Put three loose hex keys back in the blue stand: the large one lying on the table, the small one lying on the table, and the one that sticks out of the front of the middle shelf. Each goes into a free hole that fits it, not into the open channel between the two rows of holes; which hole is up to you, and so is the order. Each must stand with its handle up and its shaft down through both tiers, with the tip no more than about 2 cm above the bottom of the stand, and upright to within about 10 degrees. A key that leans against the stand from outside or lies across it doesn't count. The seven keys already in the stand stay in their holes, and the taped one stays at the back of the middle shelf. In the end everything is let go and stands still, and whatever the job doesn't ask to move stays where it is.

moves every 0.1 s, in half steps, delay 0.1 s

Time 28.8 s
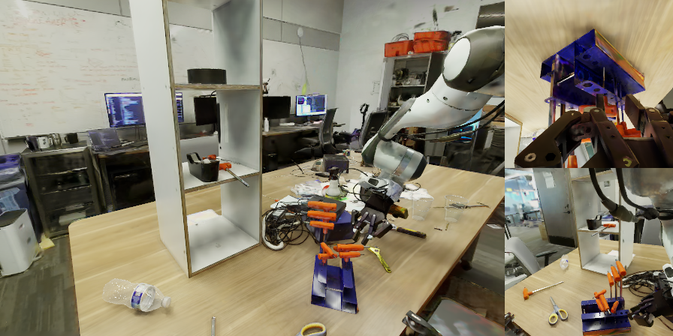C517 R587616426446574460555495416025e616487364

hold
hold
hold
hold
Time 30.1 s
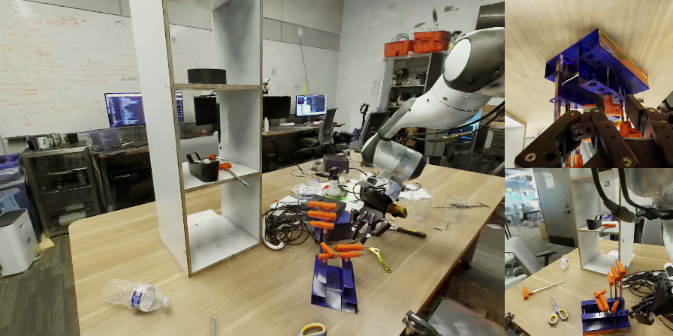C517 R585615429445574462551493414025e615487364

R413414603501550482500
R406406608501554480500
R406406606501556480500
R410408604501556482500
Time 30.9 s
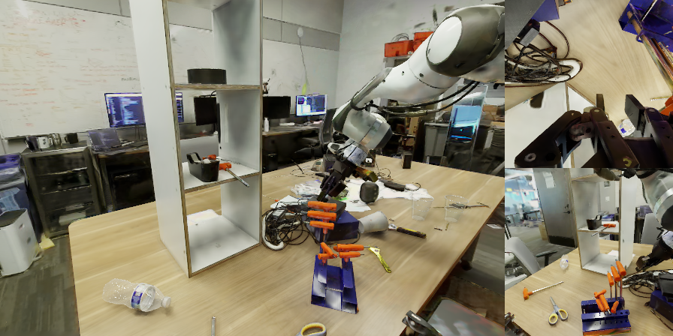C517 R559590459447584486503486401025e602480361

R414422565501558480500
R413426542501558480500
R418434510501554480500
R425440487501550482500
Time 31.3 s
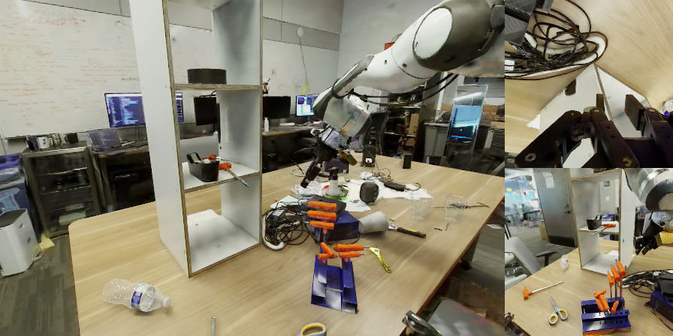C517 R543580468452588498475485404025e593477358

R445454472501542482500
R453460459501538482500
R456462451501538482500
R459462450502538484500
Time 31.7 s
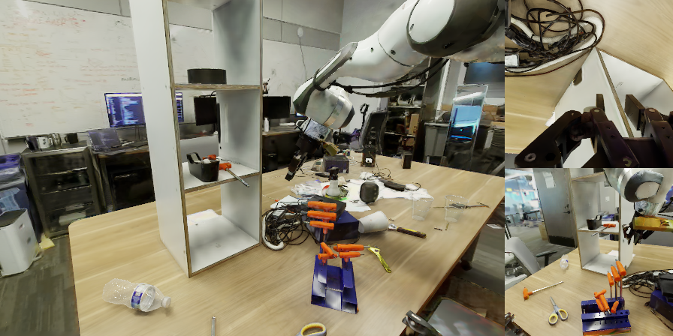C517 R533574465458591504459485410025e587473354

R451462445502538484500
R450460442502538484500
R448460440502536484500
R446460440504536486500
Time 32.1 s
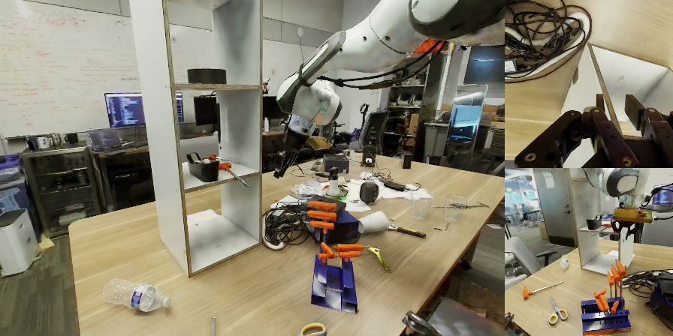C517 R521569458467594510442488419025e581468346

R444460441504536486500
R446462442504536488500
R466470457505526491500
R465472459505526493500
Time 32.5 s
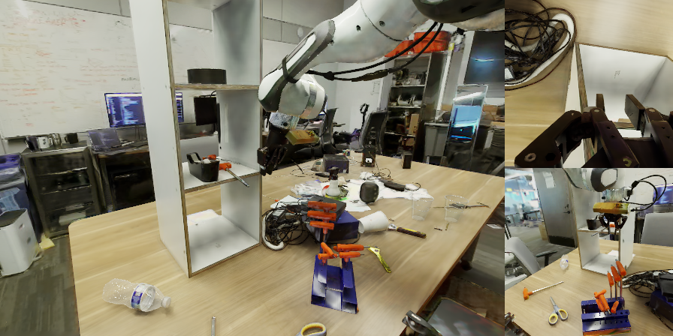C517 R509564450475596513430492429025e576464340

R463470458503528492500
R456470455503530490500
R462472458503524492500
R465472461503522492500
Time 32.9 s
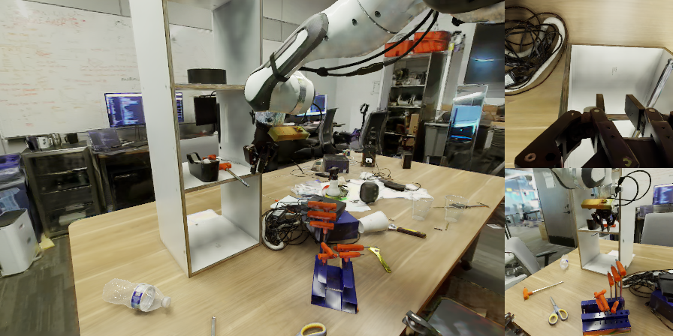C517 R502561446480597516423495437025e573463337

R475474466501518494500
R482476471501518494500
R486476474499516494500
R489478478499514494500
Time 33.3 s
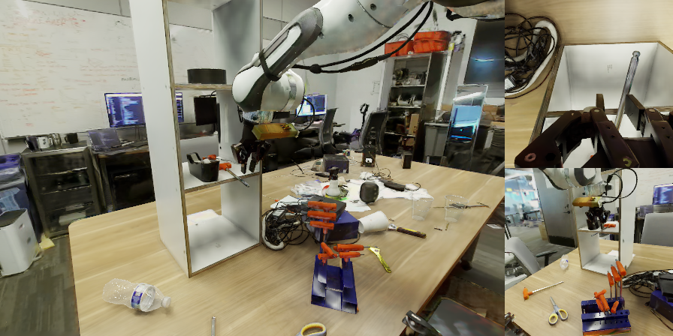C517 R495559441485597519417498444025e571463334

R492478483499510496500
R494480485499510496500
R496482487501508496500
R496484487501508496500
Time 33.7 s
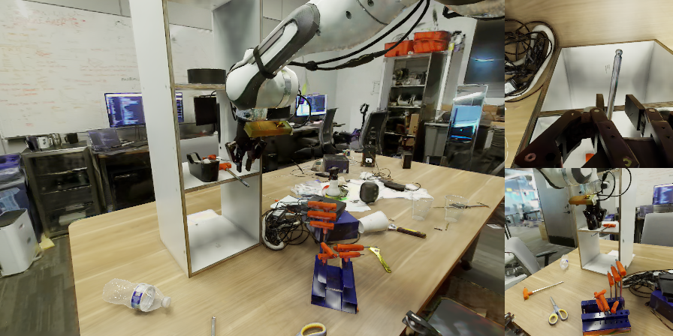C517 R493557439487597519415498447025e570463333

R494486485501508496500
R498486488499506496500
R501488490
R505490495
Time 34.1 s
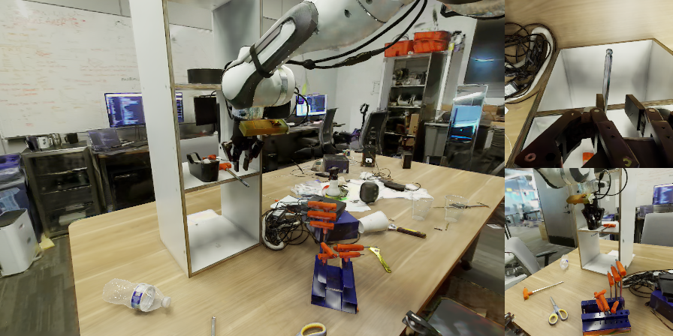C517 R491556438488597519414499450025e569463332

R508492497
R508494497
R507494497
R503494496
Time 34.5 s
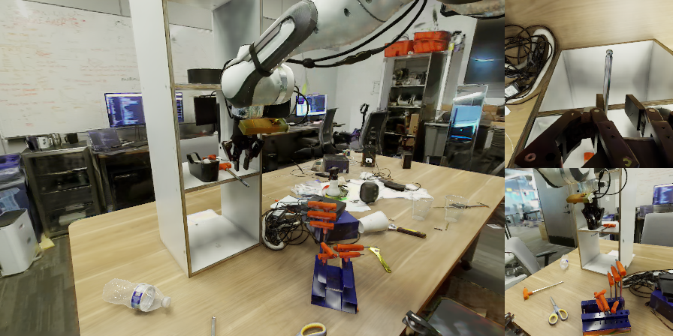C517 R492556438489598519413500451025e569463332

R501494496
R503496496
R502498498
hold
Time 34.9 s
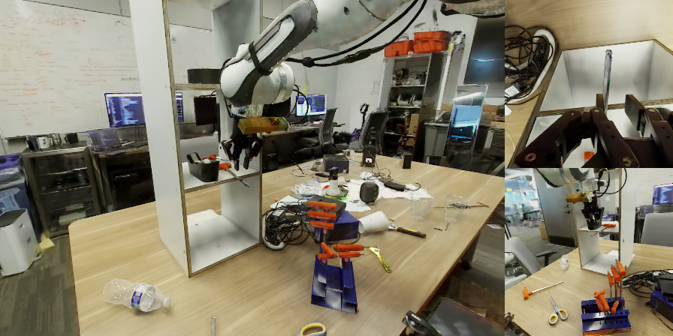C517 R491555438490598519413500451025e568462332

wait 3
R497518506
R496534514
R493544519500502500500
R491542521
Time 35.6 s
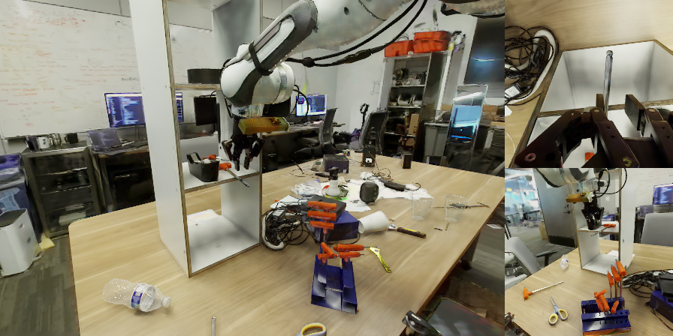C517 R492556437490598519413500451025e568463332

R489542523
R486538524
R484534526505500505500
R484528526505500505500
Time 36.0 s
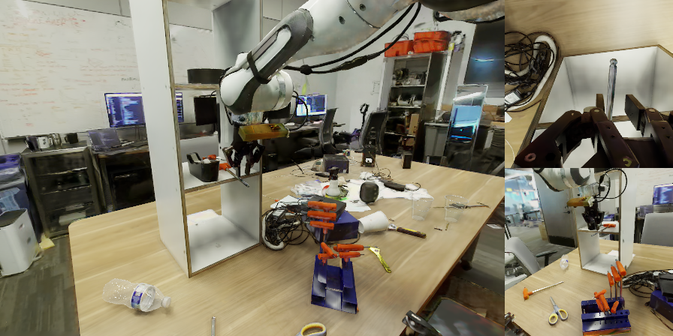C517 R492562438492598517413501451025e567464333

R484528526505500505500
R487528522505500505500
R487528522505500507500
R487528520503500507500
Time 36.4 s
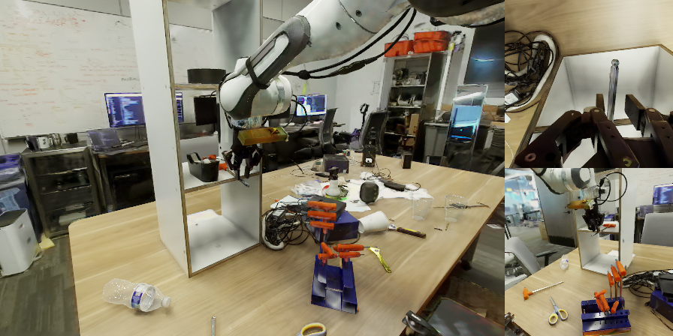C517 R492564438492598518413501451025e566465334

R489524519503500505500
R490520517503500505500
R488514516503500507500
R487512518505500507500
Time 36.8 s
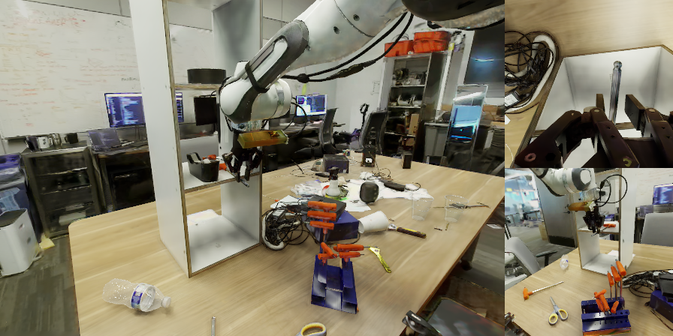C517 R492566438492598518413502451025e566466335

R487512518505500507475
R488512516503500507475
R490514513501500504478
R493510507501500504487
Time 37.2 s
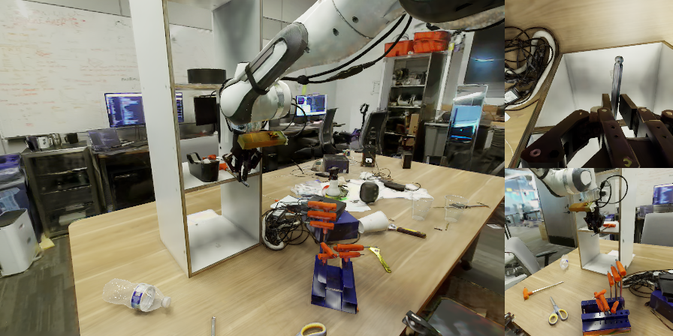C517 R491566440491598520413501451008e565466335

R493506503499500504492
R494506501500500502492
R494506497498500502492
R496506497
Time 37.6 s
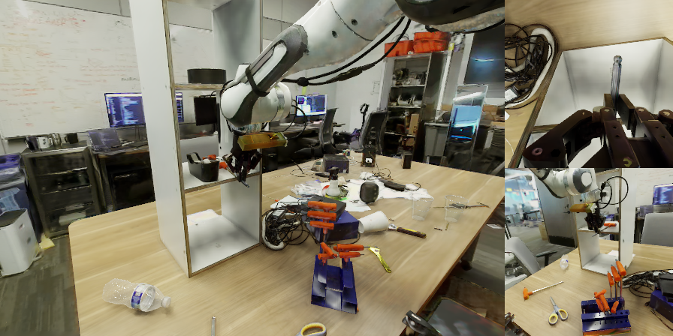C517 R491566441490597520412501452008e565466336

R496506497
R496506497
R496506497
R496506497
R496506497
R496506497
R496506497
R496506497
R496504497
R496504497
R496504497
R496504497500498500514
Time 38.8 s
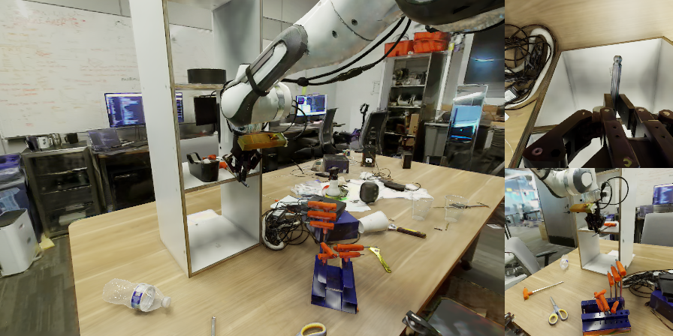C517 R491566441489597520412500452008e565466336

R496504497500498500508
R496504497500498500508
hold
R502490502
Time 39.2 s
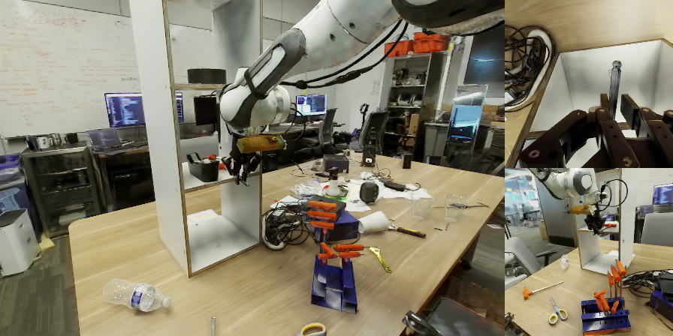C517 R490569440489598519412500452016e565467336

R504484503
R504484503
R504486501
R505490497
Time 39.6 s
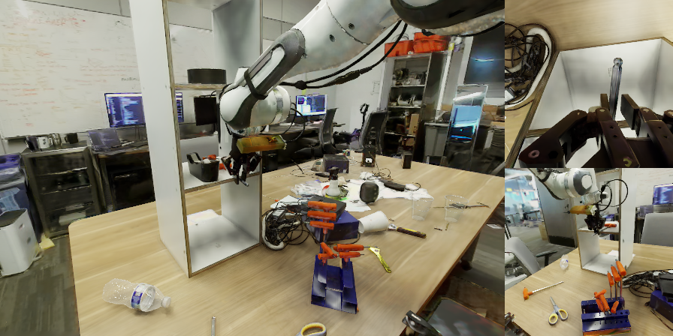C517 R490568441489597520413500452016e565467336

R505494495
R505498495
R505502493
R507506493
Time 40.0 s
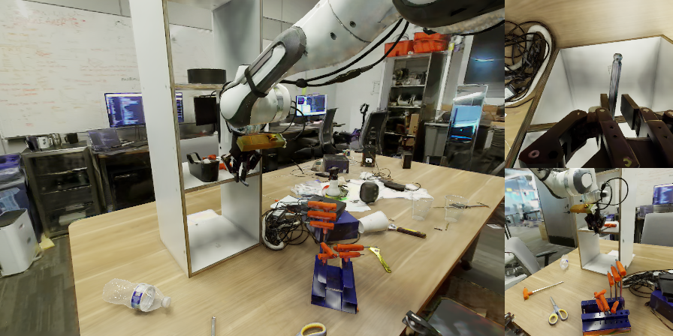C517 R490567441488597520413500451016e565467336

R507508493
R505508495
R505506495
R505504497
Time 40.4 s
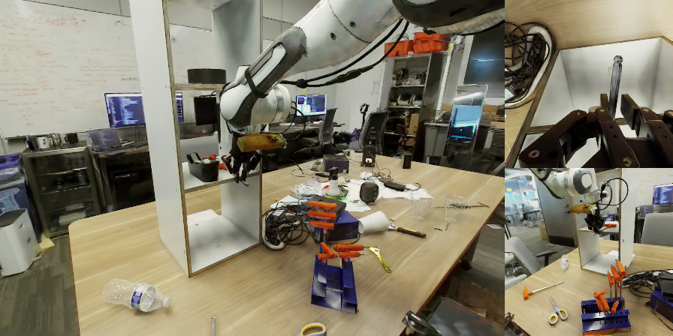C517 R490567441488597520413500451016e565467336

R505504497498500498484
R505504497498500498484
R503504496498500498487
R503504496498500498491
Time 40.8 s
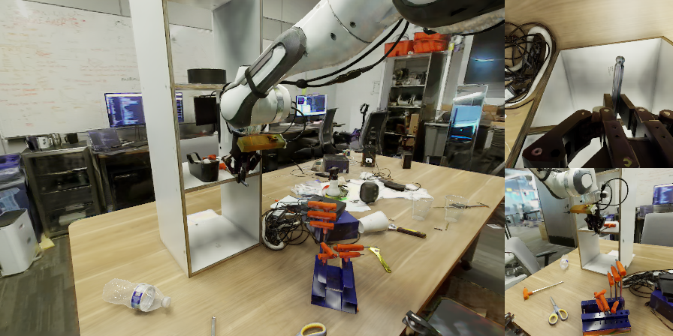C517 R490567441489597520413500451009e565467336

R503504496498500498491
R503504496498500498491
R503504496
R503504496
R502504498
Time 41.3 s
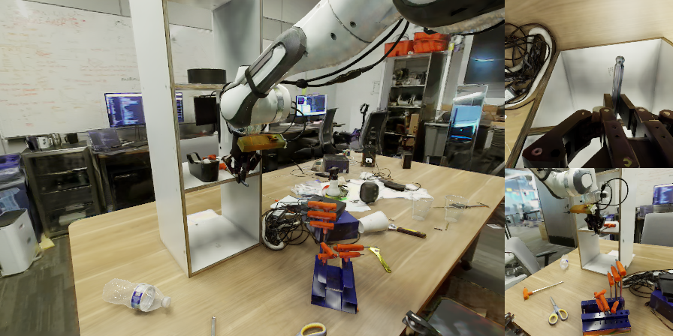C517 R490567441489597520413500451009e565467336

R500502498
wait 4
R511492508
R522482515
R547476513
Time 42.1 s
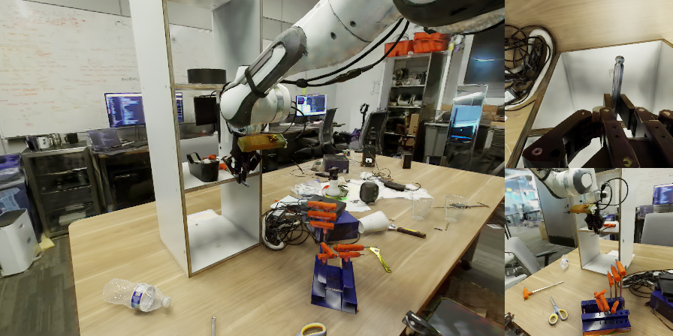C517 R491568440490598519413500451009e565466336

R567472510
R575472482
R575472454
R568472431503500507491
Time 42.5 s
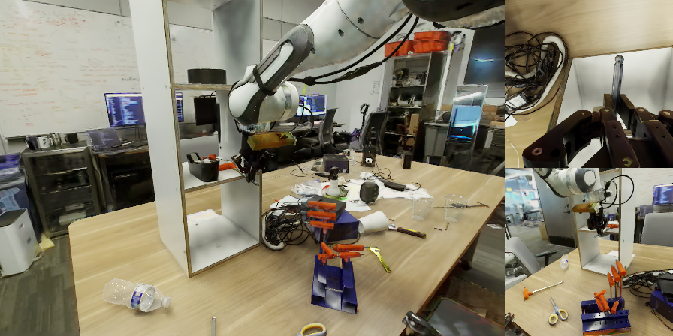C517 R501567440493598517412502452009e569464334

R547474440505500507491
R545476438509496507491
R547478436511494508491
R552480431511492508491
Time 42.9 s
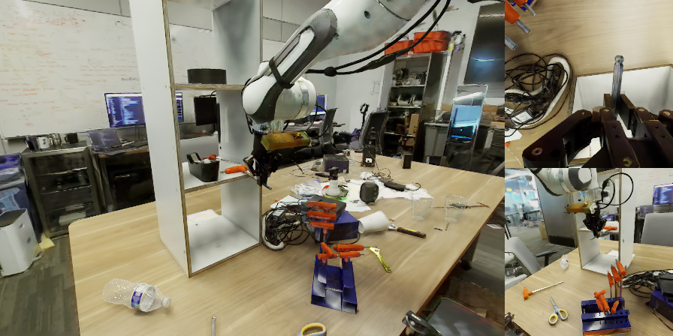C517 R509567430492599515413500451009e575458328

R542478443511492508491
R543482439511484506491
R541488437511474506491
R531490450513476506491
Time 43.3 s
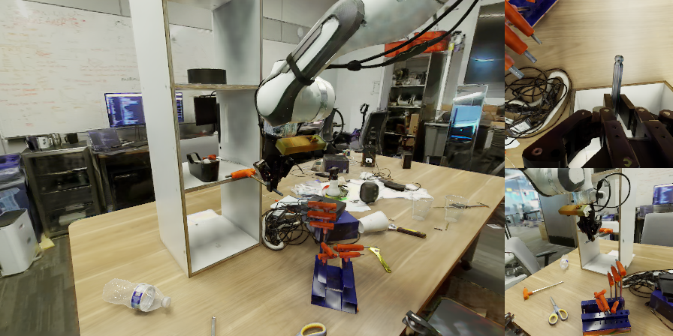C517 R516568419491599513416500446009e581453321

R508506469513468508491
R484518488513458508491
R464534501511450510491
R452546511509446509491
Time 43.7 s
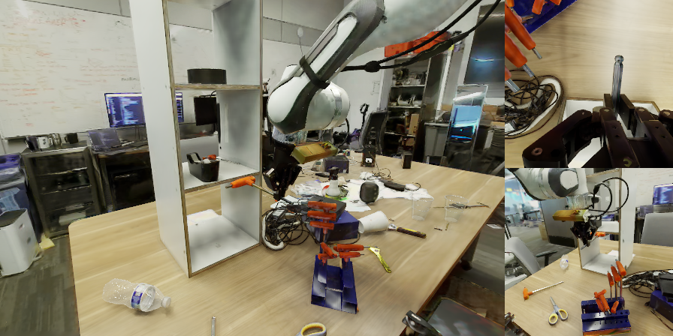C517 R518573412489599511428500431009e583452319

R447556521509446509491
R445562529511446508491
R442562536511446508491
R440562540511446508491
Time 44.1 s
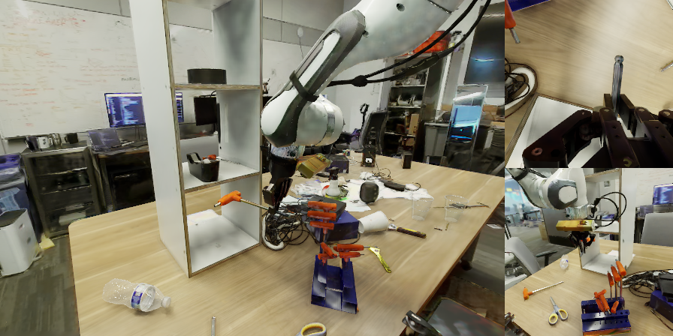C517 R514583409485599506451498413009e579455323

R439562544509446507491
R439566546509446509491
R443570548509446509491
R444576551509446509491
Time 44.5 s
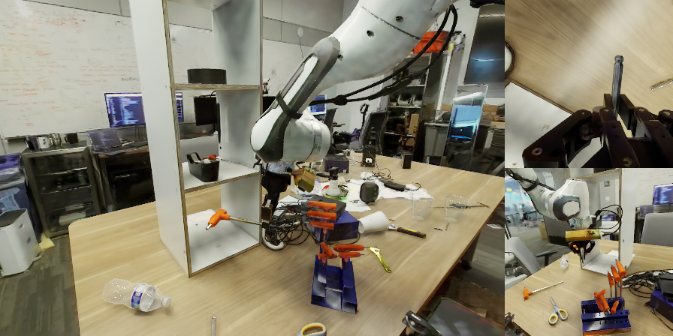C517 R509594409484599500478497403009e573460332

R448582553509446509491
R448586555509446509491
R454560552509464509491
R456560554508464511491
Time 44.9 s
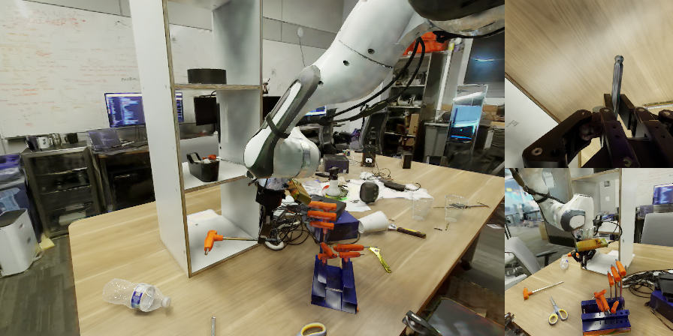C517 R506607411484599495505495400009e569468341

R458564557509462509491
R462548553511468510491
R464560553509466509491
R466570554509462507491
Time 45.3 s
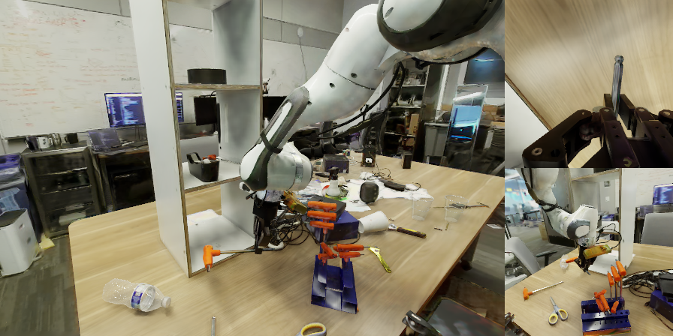C517 R503617413484598491523495403009e567476348

R468558552509468507491
R468566554509464507491
R466570554507462507491
R466558552507466509491
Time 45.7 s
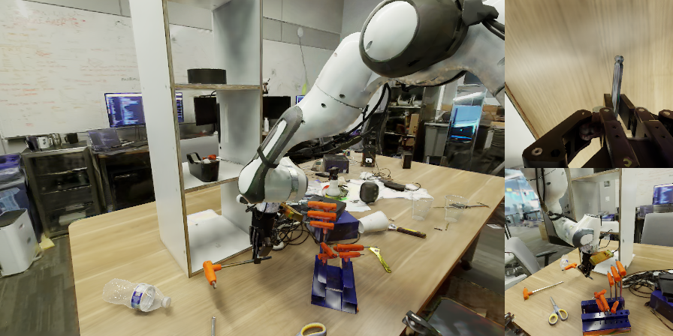C517 R502628415485598489541496409009e565484354

R471558548505472509491
R473550547505476507491
R477544545505480507491
R478528541505486507491
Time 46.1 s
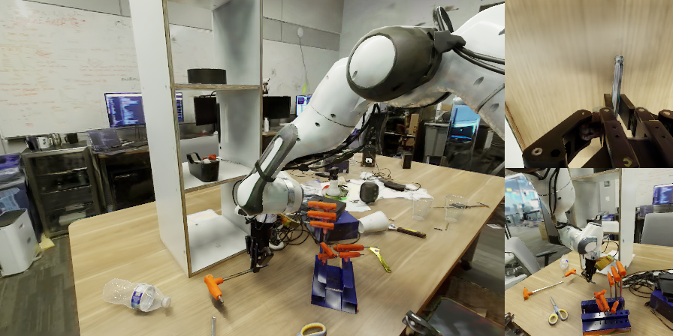C517 R502637417486598487554497416009e563492359

R480520540503492507491
R483514536503494507491
R483512536503496507491
R485510534505496507491
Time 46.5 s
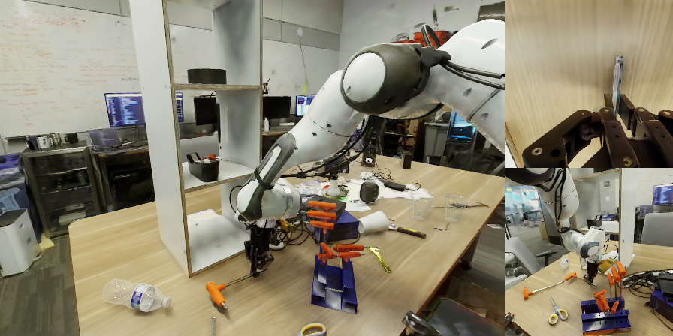C517 R502642418487598486557496418009e563496361

R485510534505498507491
R483510532505498507491
R482510530505500507491
R482508530505500507491
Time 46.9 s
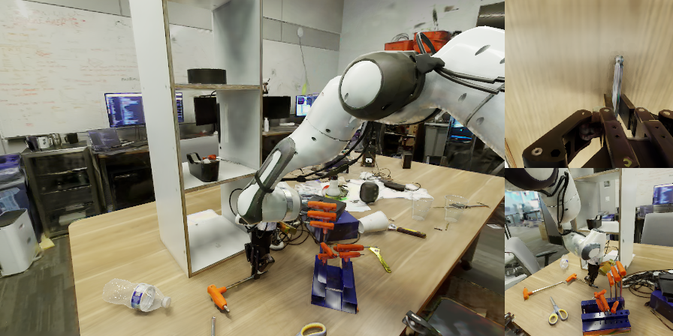C517 R502644419487598486559496419009e562498362

R480502529505502507491
R500500500500500500491
hold
hold
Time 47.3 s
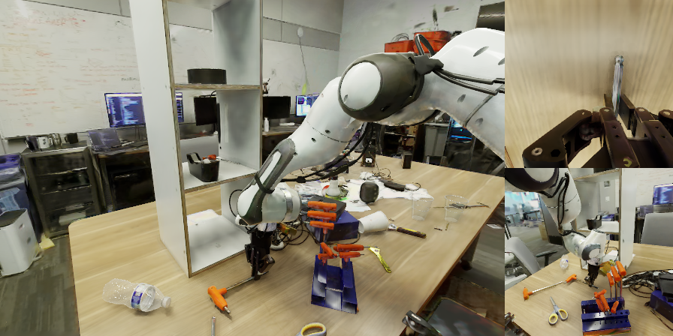C517 R502644418488598485559495419009e562499362

hold
hold
hold
R500500502502500500520
R500500502502500500520
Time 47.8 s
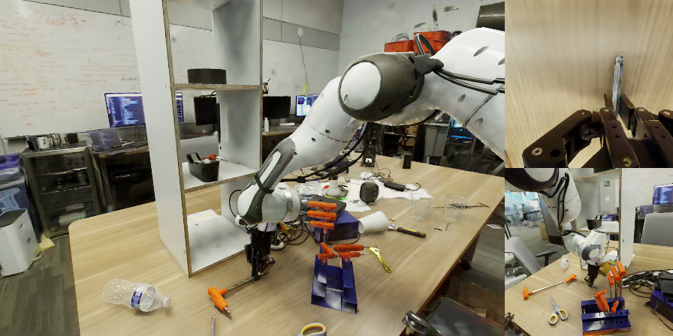C517 R503644418488598485559495419009e562499362

R499500504502500500519
R497500506502502500511
R499500510
R497500510
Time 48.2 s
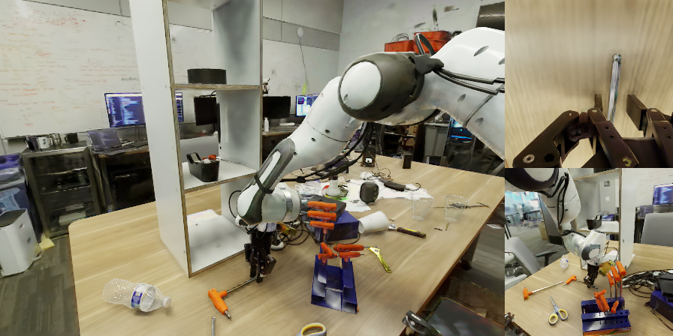C517 R503645417488598484559494420029e562498362

R497500510
R497500510
R497500510
R497500510
R497500510
R497500508
R492478503
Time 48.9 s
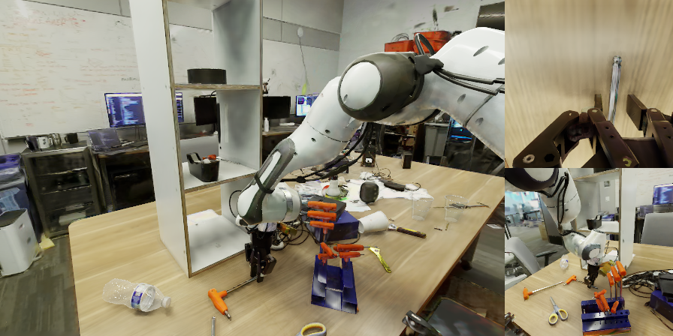C517 R503645418489598484559494420029e562498361

R486456500504502501500
R479446491512500490500
R474440482519500478500
R472444472527500465500
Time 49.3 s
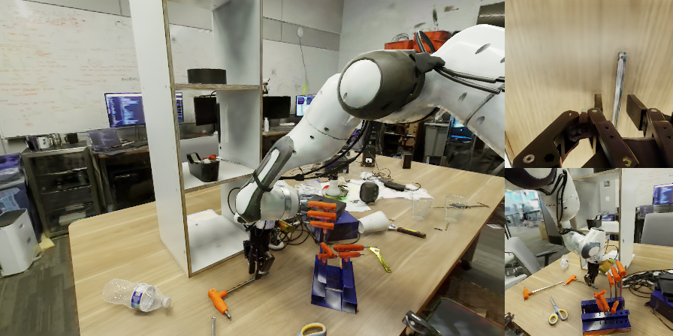C517 R501641419491599488559496419029e558497358

R473452462532498458500
R478460458535498454500
R485466462535500454500
R493472465533502452500
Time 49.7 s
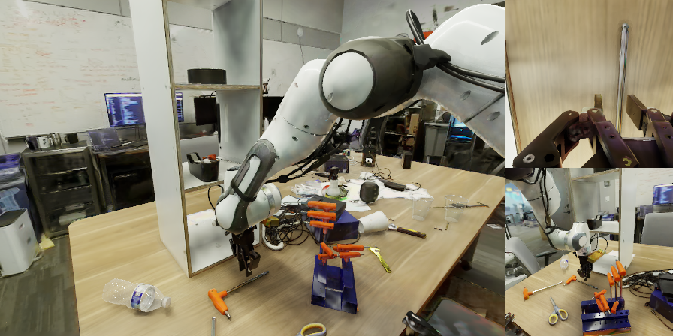C517 R493636415510599506559499420029e546494345

R496476469533502452500
R493486477535502452500
R486496484537502453500
R483508490535502454500
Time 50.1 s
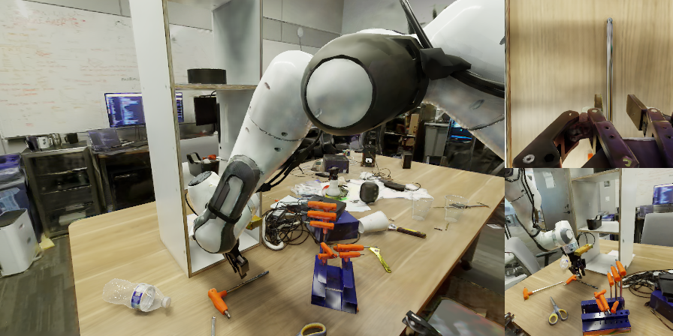C517 R490632409529594520559499419029e536495333

R485516494532502458500
R488518500527502464500
R496514512520502473500
R500510514517502478500
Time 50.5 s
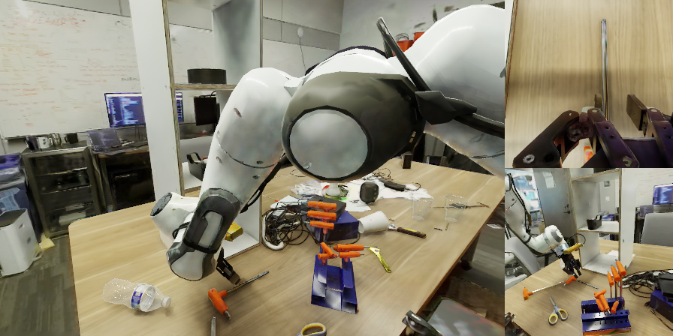C517 R486634405546582533559499420029e527503324

R502506514517502478500
R503504510517502478500
R499504504520502477500
R496506501520502477500
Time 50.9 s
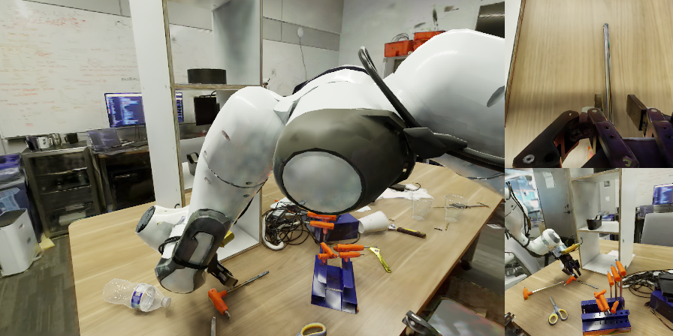C517 R484634405552576538559500420029e524510321

R499506504515502482500
R505506509510502487500
R510502514507502491500
R516498516505504493500
